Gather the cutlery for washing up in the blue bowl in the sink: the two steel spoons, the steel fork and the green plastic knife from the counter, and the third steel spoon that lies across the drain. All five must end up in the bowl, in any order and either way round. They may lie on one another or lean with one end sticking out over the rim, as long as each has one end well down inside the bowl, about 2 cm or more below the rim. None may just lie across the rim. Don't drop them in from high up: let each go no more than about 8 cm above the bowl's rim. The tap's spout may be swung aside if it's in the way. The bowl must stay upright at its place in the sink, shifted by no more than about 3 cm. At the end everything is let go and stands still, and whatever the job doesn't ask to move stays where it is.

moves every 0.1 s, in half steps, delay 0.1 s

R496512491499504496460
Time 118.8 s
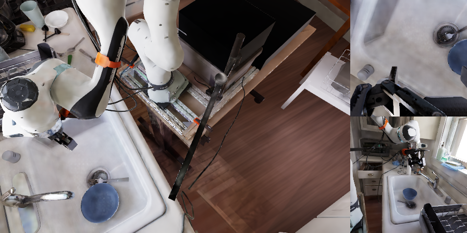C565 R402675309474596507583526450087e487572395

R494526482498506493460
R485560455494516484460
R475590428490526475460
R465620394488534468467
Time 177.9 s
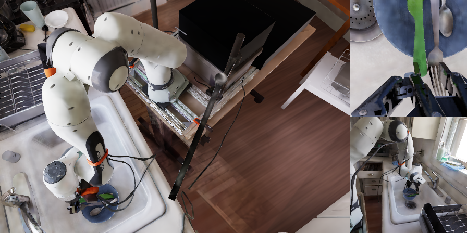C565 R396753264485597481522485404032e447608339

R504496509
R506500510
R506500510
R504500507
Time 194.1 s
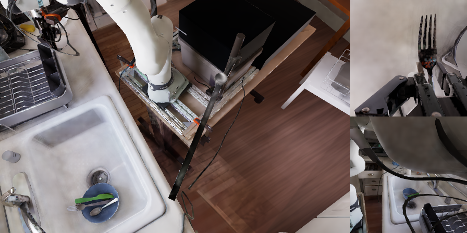C565 R343718449500595468492468406024e430595413

R493500502
R493500502
R495500503
R496500501
R498500501
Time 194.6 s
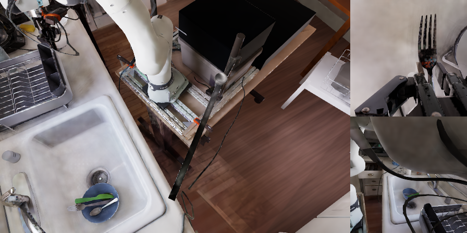C565 R342717450500595468493468406024e429595413

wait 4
R507490506502500499490
R512478511
R527440523514500495490
R540404531522500493490
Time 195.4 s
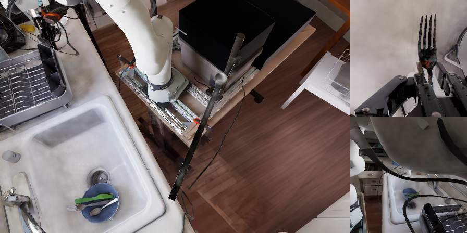C565 R343717452500595469493470405024e430595412

R555356512535496492490
R568322484541494492490
R587322427538492495490
R603336382532490498490
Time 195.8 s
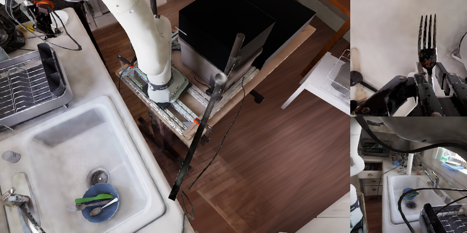C565 R345699458504599490494490401024e438588408

R615376340520488503490
R623410319509486506490
R626442307500484508490
R622462304497484512490
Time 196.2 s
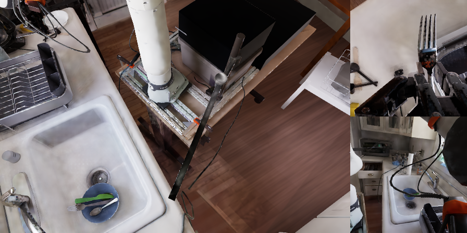C565 R354680438503600503500503400024e461576401

R614478304493484513490
R607488307492482516490
R603502309490482516490
R600510311487482517490
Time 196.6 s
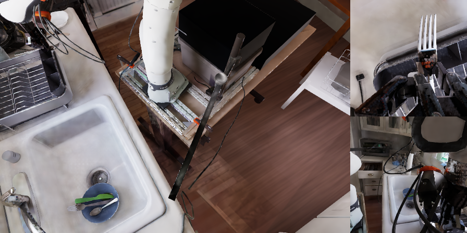C565 R366675408498600500509501400024e481573401

R596522312485480517490
R594530309482480514490
R589540312480480513490
R586550316481480512490
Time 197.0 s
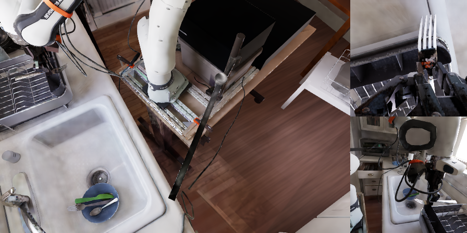C565 R376678379492599494519496402024e493573402

R581560322481480512490
R578570326483480510490
R574580331483480510490
R569588334485480509490
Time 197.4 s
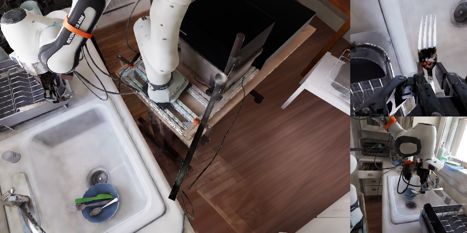C565 R386686351487598483531488406024e494573402

R564600339488480507490
R557608341490482506490
R552614344492484506490
R550620346494484507490
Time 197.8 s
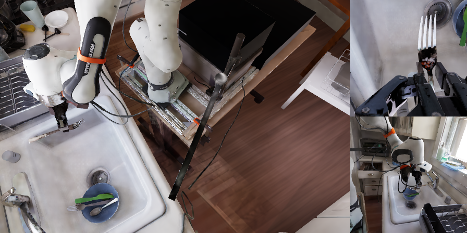C565 R395699325484595475541483410024e484573396

R546622345496484507490
R541622341498484508490
R535624340502486509490
R533628339503490511490
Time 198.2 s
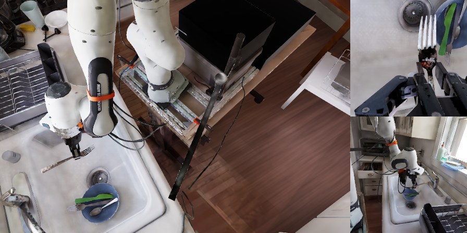C565 R403712305482594471547482414024e472575380

R532632341503496511490
R530634343505498514490
R526636352506500516490
R520636357508500517490
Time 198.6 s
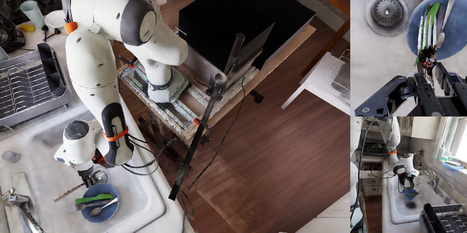C565 R412732279479593471552486416024e466588352

R512628379506502516490
R505618398505504514490
R496600429503506511490
R490584450502506509490
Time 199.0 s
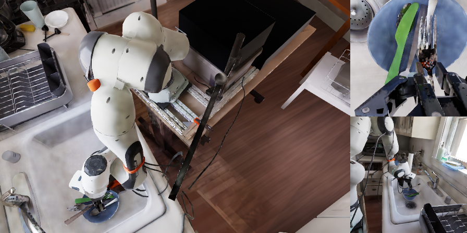C565 R417748262474593474553492416024e473603333

R488562468502506507490
R488546481501504504490
R490528489
R492514498
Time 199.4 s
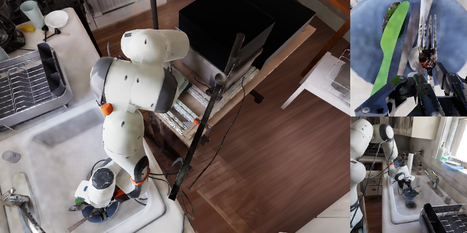C565 R417759255470592476553495415024e477615324

R493506502500504500514
R495502505500504500514
R497502505500504498514
R500504508500504498506
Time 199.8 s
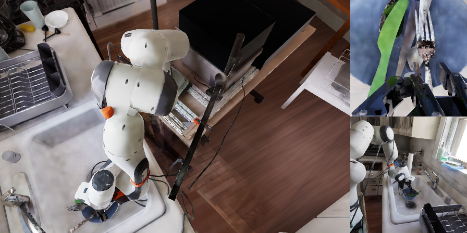C565 R416760254469592476553496415035e477617323

R500504508
R502504507
R503504505
R503502503
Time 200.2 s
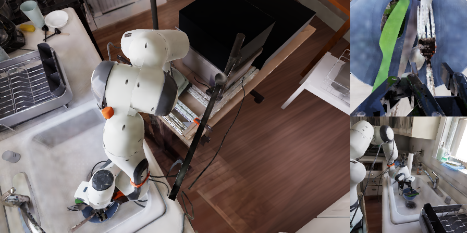C565 R415761255469592476551495414038e477617323

R503500503
R503500503
R503500503
hold
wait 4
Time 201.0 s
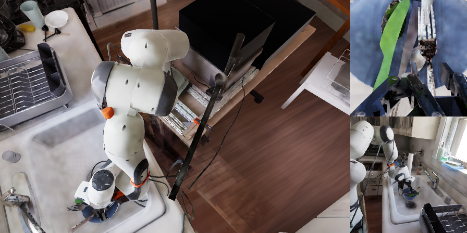C565 R415761255469592476551495414038e477617323

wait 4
R501486502
R501472504
R500438515503500497500
R502404525504500493500
